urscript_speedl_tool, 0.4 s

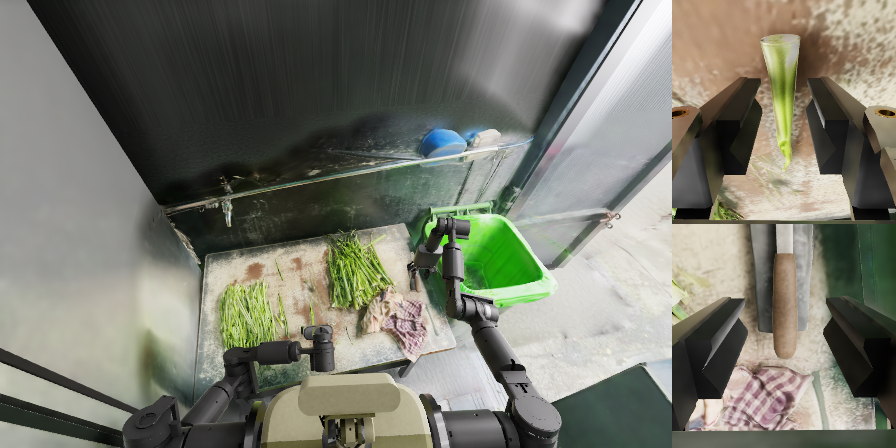R 367 1157 673, 0 100 0, 100 0 -5, 44. L -77 1218 468, -14 90 42, -99 -9 -13, 26. Camera 1245, 1 77 64, 100 -1 0

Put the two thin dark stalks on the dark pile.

speedl(in_tool([0.000, 0.000, 0.000, 0.00, 0.00, 0.00]), a=5) # right
rq_move(106) # right
speedl(in_tool([-0.027, 0.015, -0.043, 0.00, 0.00, 0.00]), a=5) # left
rq_move(163) # left
